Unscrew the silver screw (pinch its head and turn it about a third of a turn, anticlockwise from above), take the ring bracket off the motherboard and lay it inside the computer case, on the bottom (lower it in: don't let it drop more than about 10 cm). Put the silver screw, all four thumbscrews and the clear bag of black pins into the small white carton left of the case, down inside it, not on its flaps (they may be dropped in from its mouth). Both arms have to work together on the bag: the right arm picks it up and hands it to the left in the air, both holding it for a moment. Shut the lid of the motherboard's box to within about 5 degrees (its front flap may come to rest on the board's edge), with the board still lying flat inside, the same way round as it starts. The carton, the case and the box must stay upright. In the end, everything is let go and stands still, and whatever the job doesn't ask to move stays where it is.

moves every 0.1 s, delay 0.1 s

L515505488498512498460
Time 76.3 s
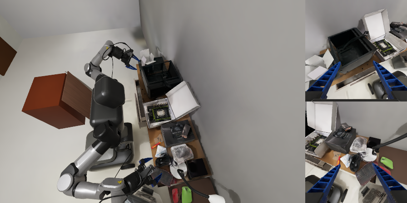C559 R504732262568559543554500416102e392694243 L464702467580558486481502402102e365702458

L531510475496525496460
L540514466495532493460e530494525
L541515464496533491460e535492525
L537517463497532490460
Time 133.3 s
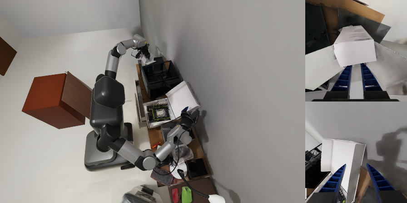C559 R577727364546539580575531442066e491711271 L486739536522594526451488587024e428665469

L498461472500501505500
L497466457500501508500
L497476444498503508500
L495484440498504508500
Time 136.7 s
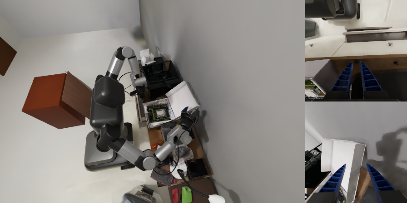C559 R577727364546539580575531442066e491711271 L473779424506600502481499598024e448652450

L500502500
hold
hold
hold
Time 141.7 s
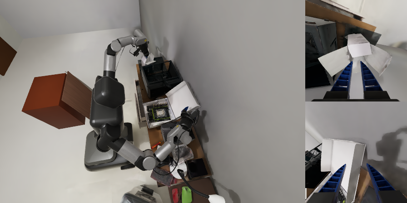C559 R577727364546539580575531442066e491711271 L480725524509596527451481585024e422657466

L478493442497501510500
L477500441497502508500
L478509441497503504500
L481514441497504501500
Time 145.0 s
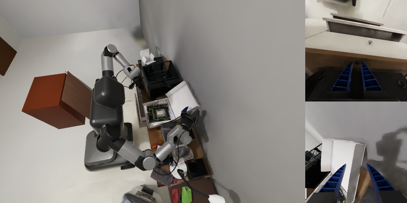C559 R577727364546539580575531442066e492711272 L471779456521597508462500593024e409670473

R513512524 L499500500499500501476
R511511530 L500500500500499500488
R509505528 L500500500500500500491
R490487512500493498500 L498484500500500501491
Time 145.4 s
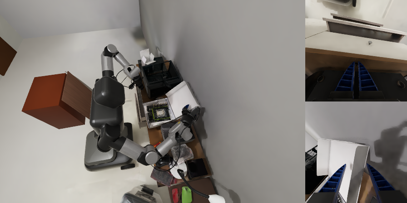C559 R581731374546539580575531442066e494711278 L470779456520598508462500593010e408667472

R473471497500487496500 L497468502501499501491
R463465486500485493500 L498453510505498500491
R459469485500484490500 L496448515506496501491
R454477484499483488500 L496447521507495500491
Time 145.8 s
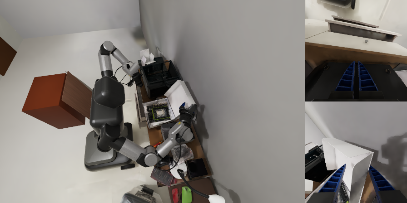C559 R567720372531536588588523459066e492710274 L467763459517598512458496591010e405654464

R452482484498483487500 L496448524507495499491e483458463
R451490484496485483500 L495451529505495497491e476467464
R450496484496486480500e478512472 L496453533503495495491
R449504484496487478500e473517473 L497457538501494493491
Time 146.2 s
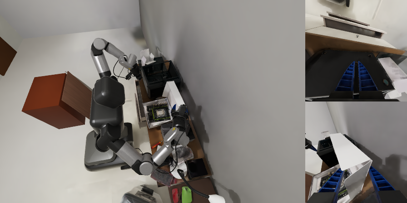C559 R547715366519534592598499481066e485712263 L465744469519596520453491588010e397642452

R450509483496487478500 L498459540500495491491
R452516482494487476500 L501465545499496490491
R454519481494488475500 L505469548499497491491
R458524481494488474500 L510477550500498494491
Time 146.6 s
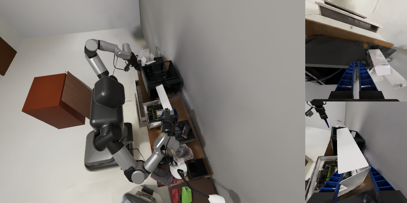C559 R530719360514535593595467498066e475718254 L465731485528594520449497586010e388642450

R461528482494488474500 L514482550501499495491
R465532482494488474500 L518489550502500498491
R468534483493488473500 L521492550503501501491
R473537484492488474500 L524497548504502503491
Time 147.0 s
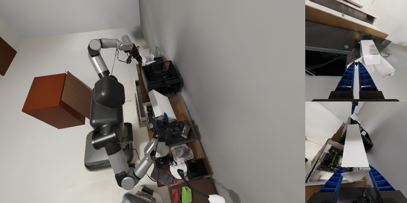C559 R513732353511539591568430522066e458724246 L472724508531592523449496586010e394651460

R476538485492488474500 L525500548504501503491
R484521478494491482500 L525508545503501504491
R489504472497495491500 L525513542502501504491
R496487468499499495500e481493491 L524522534499500503491
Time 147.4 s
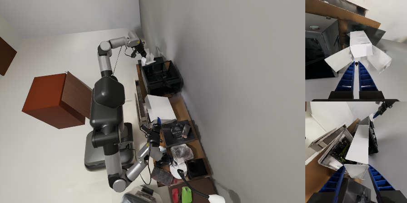C559 R506741346510543590544417535066e447727244 L479726526525593528451487586010e407663469

R496481466 L524527528497499501491
R498476471 L518529515497500500491
R500476477 L512529504
R500477484 L502518502
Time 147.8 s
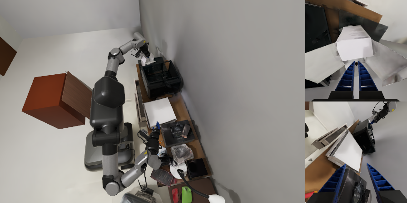C559 R504731333510543590541416536066e441723240 L487738536523594527451487586010e422682475

R500479487 L499508500
R500488493
R501496497e501492496
Re501494497
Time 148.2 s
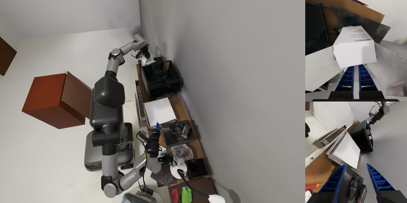C559 R504726330511543589541416536066e441720238 L486740536522594526451487586010e423684475

hold
hold
hold
L500500499499500500515
L500500500499500500515
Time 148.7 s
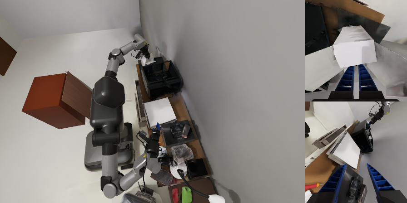C559 R504726330511544589541416536066e441719238 L487740536522594526451488587012e423684475

L500499500500500500512
hold
hold
hold
